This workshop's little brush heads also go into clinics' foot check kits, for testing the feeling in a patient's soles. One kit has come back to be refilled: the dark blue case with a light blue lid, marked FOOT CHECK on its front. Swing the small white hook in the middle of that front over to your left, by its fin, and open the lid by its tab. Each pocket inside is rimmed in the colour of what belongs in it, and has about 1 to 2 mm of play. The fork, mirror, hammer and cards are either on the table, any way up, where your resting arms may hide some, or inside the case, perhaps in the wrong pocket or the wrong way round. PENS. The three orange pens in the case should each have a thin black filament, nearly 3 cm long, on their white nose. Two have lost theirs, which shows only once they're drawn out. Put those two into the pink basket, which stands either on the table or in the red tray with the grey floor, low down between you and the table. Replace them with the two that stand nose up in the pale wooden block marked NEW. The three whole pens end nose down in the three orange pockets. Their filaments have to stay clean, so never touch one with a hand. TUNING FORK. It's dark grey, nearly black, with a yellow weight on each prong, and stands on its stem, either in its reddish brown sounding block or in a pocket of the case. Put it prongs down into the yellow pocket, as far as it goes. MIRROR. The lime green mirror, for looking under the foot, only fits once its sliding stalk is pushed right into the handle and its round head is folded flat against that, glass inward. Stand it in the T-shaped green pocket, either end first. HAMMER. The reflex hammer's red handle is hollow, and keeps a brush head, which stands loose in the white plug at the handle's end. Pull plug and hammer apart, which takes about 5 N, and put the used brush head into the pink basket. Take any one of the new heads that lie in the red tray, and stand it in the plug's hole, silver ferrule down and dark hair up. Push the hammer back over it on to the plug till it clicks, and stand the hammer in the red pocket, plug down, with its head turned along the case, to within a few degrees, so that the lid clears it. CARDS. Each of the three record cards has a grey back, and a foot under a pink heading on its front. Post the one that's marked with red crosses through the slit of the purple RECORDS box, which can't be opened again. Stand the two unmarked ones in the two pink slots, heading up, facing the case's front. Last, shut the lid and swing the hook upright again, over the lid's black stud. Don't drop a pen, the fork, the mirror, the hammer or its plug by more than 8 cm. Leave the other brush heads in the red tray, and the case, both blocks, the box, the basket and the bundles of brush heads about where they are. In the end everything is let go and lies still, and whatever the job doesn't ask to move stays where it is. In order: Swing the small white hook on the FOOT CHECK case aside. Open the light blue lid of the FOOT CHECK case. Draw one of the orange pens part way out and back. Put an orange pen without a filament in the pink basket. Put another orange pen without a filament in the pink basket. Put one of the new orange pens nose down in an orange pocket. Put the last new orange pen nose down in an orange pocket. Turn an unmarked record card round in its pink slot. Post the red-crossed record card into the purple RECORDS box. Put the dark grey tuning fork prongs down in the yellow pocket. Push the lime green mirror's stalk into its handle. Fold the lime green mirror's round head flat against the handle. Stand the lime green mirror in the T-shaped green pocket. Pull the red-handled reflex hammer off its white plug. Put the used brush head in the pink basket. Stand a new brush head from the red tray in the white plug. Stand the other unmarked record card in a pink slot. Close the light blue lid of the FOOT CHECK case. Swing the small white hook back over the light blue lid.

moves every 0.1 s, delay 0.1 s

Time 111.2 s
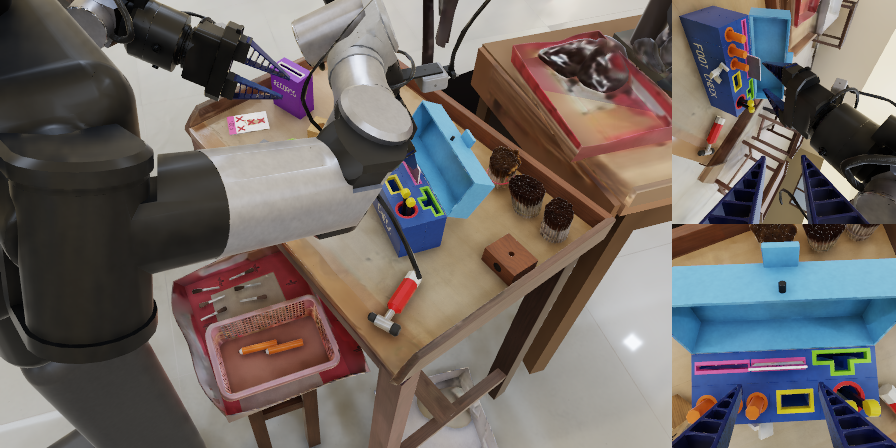C551 R530680433544589513529499404065e503608362 L480648437592538489540411523032e349626447

R500498502
hold
hold
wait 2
R503507500500499500500
R507514500
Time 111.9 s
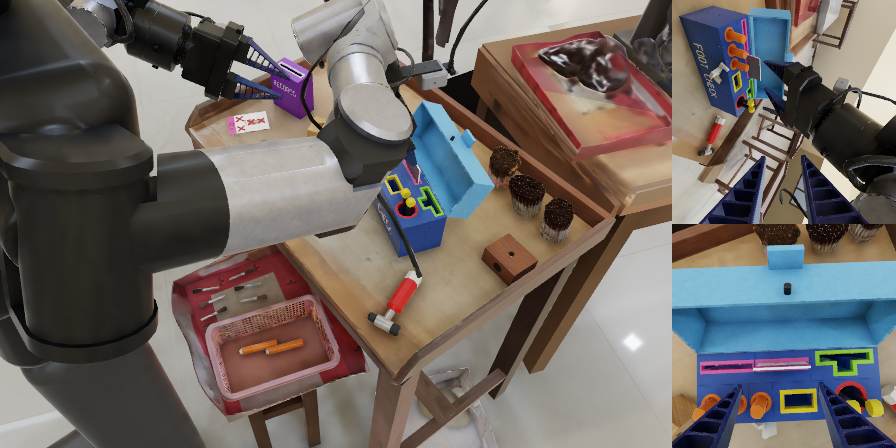C551 R530679435544589514530500405065e502608362 L480648437592538489540411523032e349626447

R507518499
R506517498
R505514499
R505513498
R502509498499499500460
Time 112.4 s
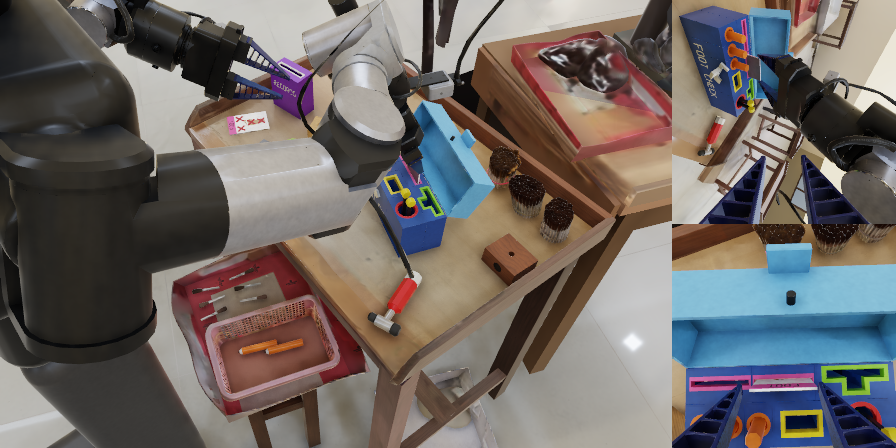C551 R534686435544588515530501405065e501610363 L480648437592538489540411523032e349626447

R501505498499500500460
R500503498499500500460
R500503498499500500460
R499503498499500500460
R499503498
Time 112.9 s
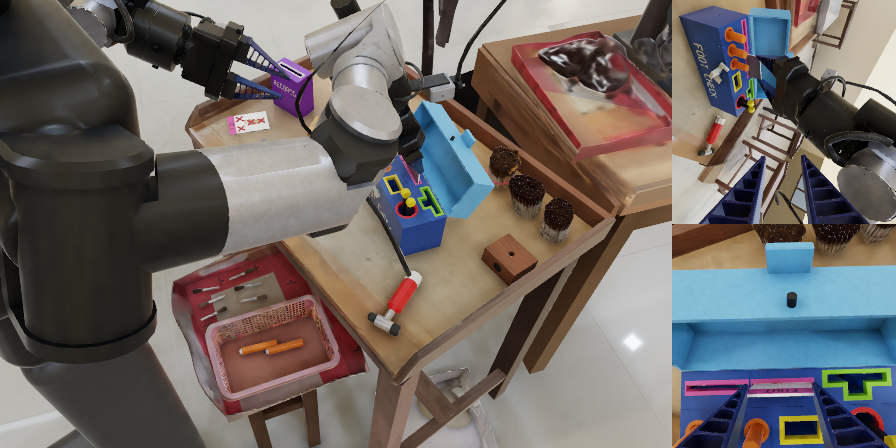C551 R534686435544588514531500405055e500610363 L480648437592538489540411523032e350625448

R499503498
R499503498
R499503498
R499503498
R499503498
R499503498
R499503498
R499503498
R499503498
R499503498
R499503498
R499503498
R500498499 L501500502506506501500
R500493500 L502500504511512502500
R500486500 L505500509518519503540
R501481500 L506500510523524504540
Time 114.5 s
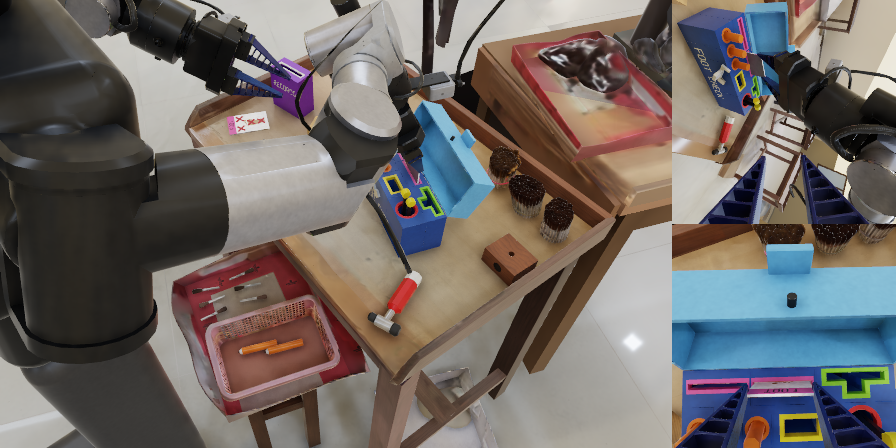C551 R534684435544589513531499405055e501609364 L481648437588543479544410502046e354618456

R501480500 L507499514524526502534
R501480500 L506500513522527501515
R501480501 L507500513521529499505
R502479501 L509497513519529497500
R500472501501499500490 L508497512517529496500
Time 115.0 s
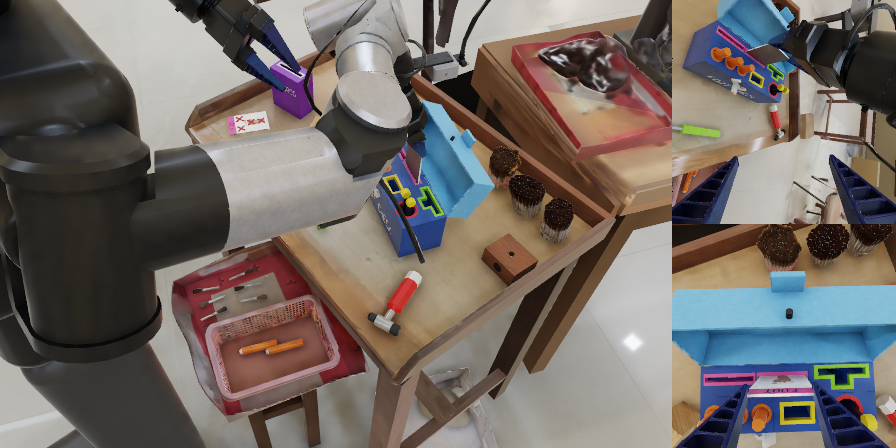C551 R534675435544589513531499405055e504605361 L483648442571557458530422445080e370607468

R499466501501497500490 L507497512517530496500
R486466502505482499490 L507498511514527495500
R473469501508469498490 L507498510511524495500
R467480499509464497490 L505499507507517496500
R466486501510463495490 L505498504504512497500
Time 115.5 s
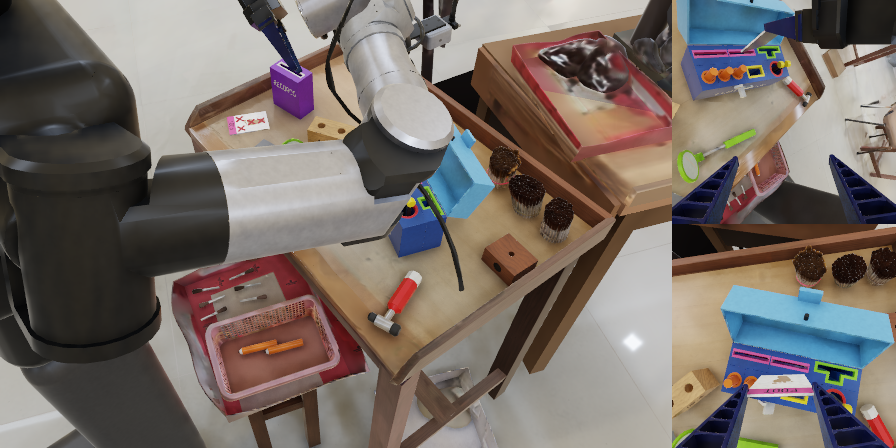C551 R527659436538585537563506423055e513602349 L485647447552564443491438422080e387608470

R467491500510465492490 L502500501501506499500
R467493500511466491490
R467495499512467489490
R468496497513468487490
R466497497514470485490
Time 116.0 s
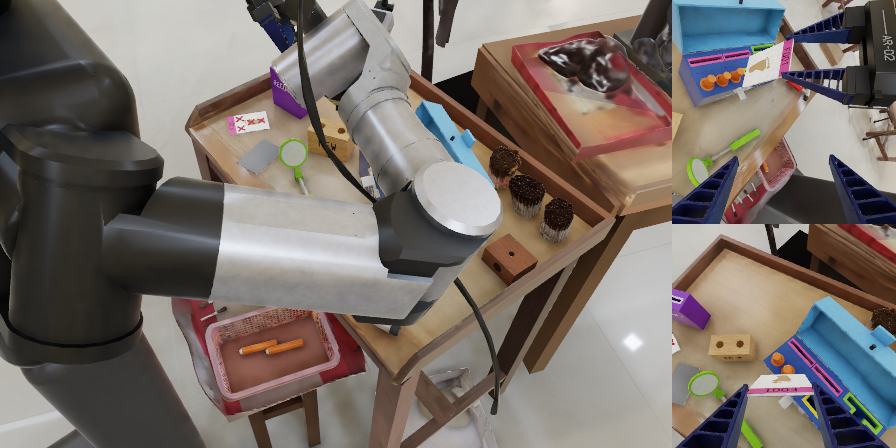C551 R511654437518567572597500476055e519605327 L486647448550564441487439422080e392607470

R468497497516472484490
R466498497517473482490
R468498496517475481490
R469498496516479483490
R475498497515483484490
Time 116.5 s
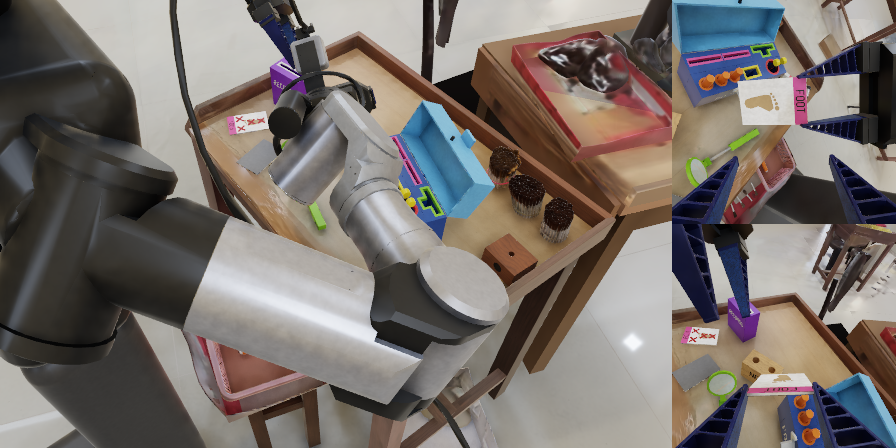C551 R496650437496536593593466517055e517611311 L486647447550564441487438422080e392608470

R482499497511488489490
R490501498507493494490
R496500499503498497490
hold
hold
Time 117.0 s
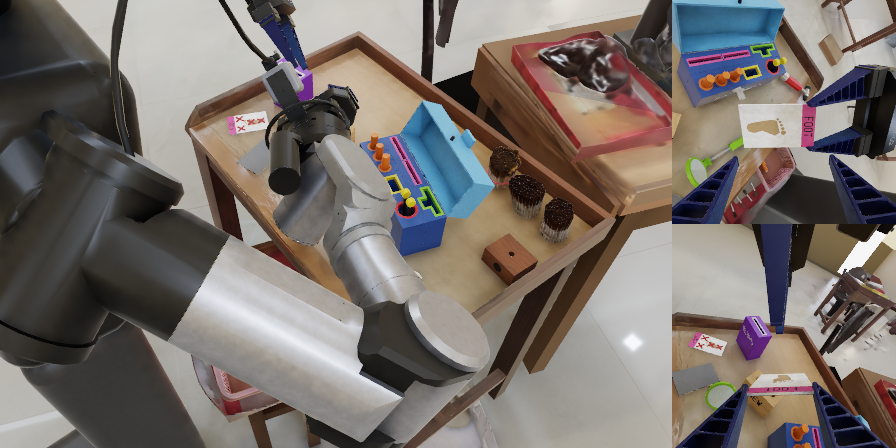C551 R490650436489527596585453523055e514616306 L486647447550564441487438422080e392608470

hold
hold
R500499498502498494490 L502496496494497505460
R500499496503497487490 L504492492487494511460
R500500492503495477490 L507487488481491517460
